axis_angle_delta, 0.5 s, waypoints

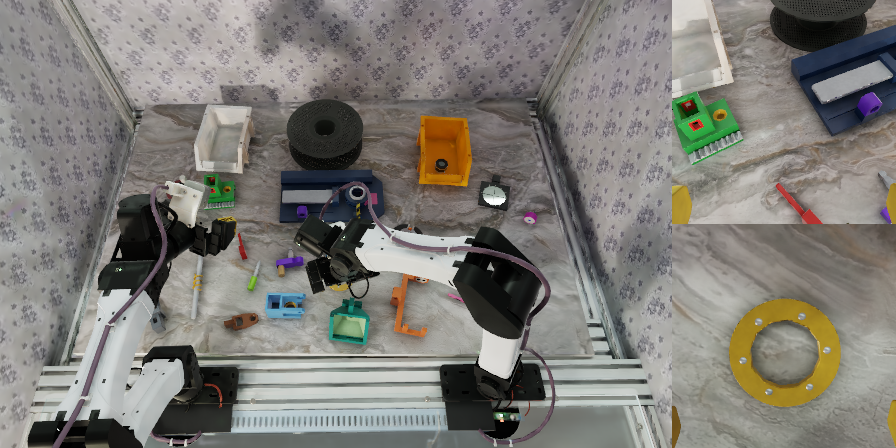R 217 -8 58, 23 6 -97, 30 -95 1, 88. L 290 252 196, 78 -34 -53, -40 -92 0, 80. Camera -161 -6 947, 49 1 -87, -1 -100 -1

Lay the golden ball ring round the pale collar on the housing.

right position: 0.8 0.1 -3.5; rotation: 0.96 0.26 -0.07 1.6; gripper: 8.7
left position: 0.0 0.0 -0.1; rotation: -0.27 -0.26 0.93 0.1; gripper: 8.0
